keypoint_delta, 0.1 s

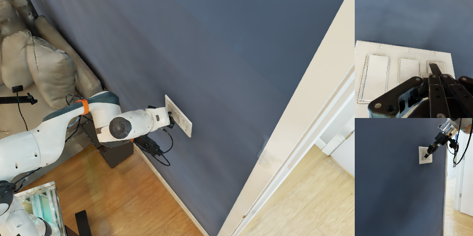R -33 1123 665, 41 72 56, -80 -2 60, 0. Camera 1515, 0 87 50, 100 0 0

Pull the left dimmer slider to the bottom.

R506508504508498497501498502
